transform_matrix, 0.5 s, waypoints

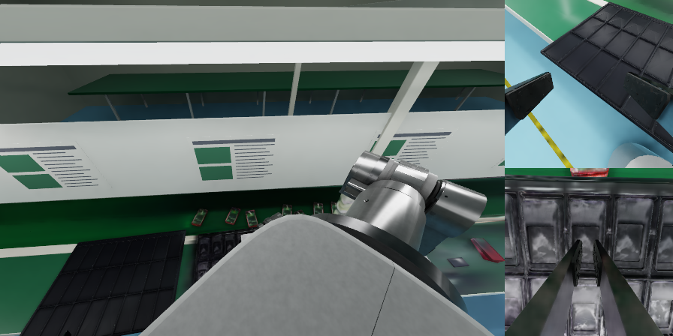R 324 -364 39, 25 -19 -95, -59 -81 0, 13. L 548 419 98, 73 0 -69, 2 -100 1, 94. Base. Head -45 41. Camera 41 -41 942, 53 -54 -66, -71 -71 0
right matrix: 0.767 -0.591 0.252 0.324 -0.560 -0.807 -0.187 -0.364 0.313 0.002 -0.950 0.039; gripper: 0.013
left matrix: 0.687 0.016 0.726 0.548 0.018 -1.000 0.005 0.419 0.726 0.010 -0.688 0.098; gripper: 0.094
base: 0.000 0.000 0.000
head: -0.783 0.717

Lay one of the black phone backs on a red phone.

right matrix: 0.767 -0.591 0.252 0.326 -0.560 -0.807 -0.187 -0.357 0.313 0.002 -0.950 0.038
head: -0.781 0.717
